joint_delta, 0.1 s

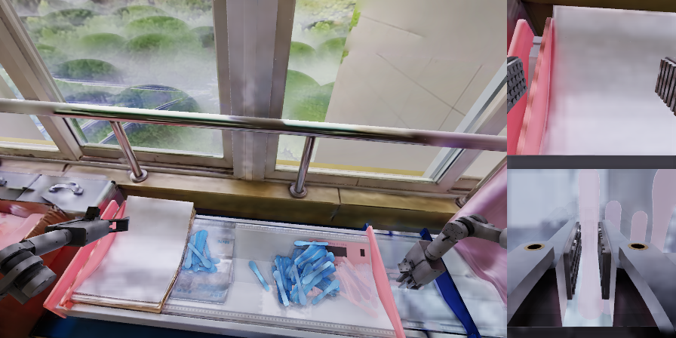R joints -75 50 47 -71 66 55 -65, 416 -528 -51, -2 -1 -100, 100 -5 -2, 11. L joints 94 90 -74 -112 12 60 -38, 481 439 161, 72 0 -69, 0 -100 -1, 81. Torso joints 205. Base. Camera 58 4 808, 72 1 -69, 4 -100 3

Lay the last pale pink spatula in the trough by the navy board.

R500504501508500498495499 B500500500
